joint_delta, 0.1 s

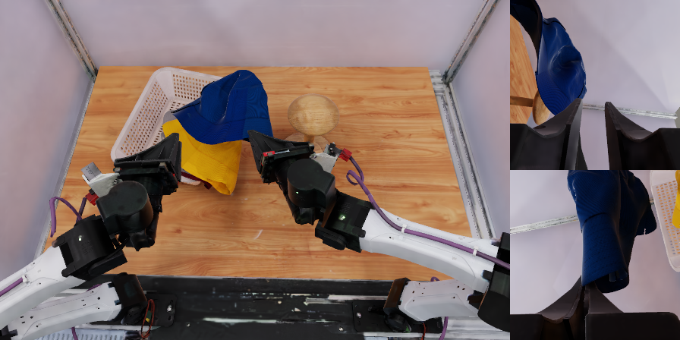R joints 62 72 55 11 43 103, 273 18 336, 94 33 -8, -13 13 -98, 2. L joints -58 39 48 -16 -60 -100, 236 174 361, 100 4 -7, 7 7 100, 23. Camera -161 -6 962, 50 3 -87, 3 -100 -2

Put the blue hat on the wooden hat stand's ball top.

R500500500500500500498 L468519481548457505501
